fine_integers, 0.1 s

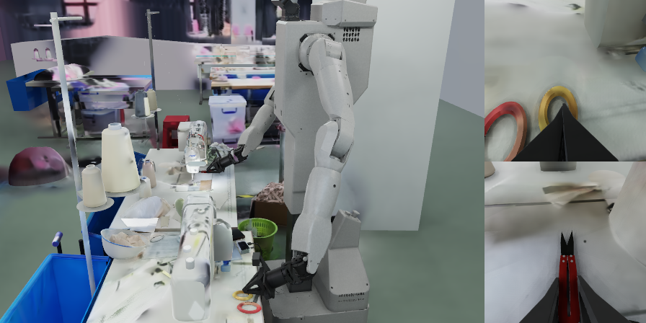R 442 -357 14, 86 -19 -48, -21 -98 1, 18. L 398 719 4, 83 -23 -50, -27 -96 0, 0. Base. Camera 583 1871 879, -14 -93 -34, -99 15 0
44191,-35652,1377,25940,-2686,15316,1848,39753,71893,375,25831,-3581,14945,0,0,0,0

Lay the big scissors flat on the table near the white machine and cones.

44284,-35771,1598,26006,-2734,15232,0,38403,71268,597,26698,-3988,12889,0,0,0,0
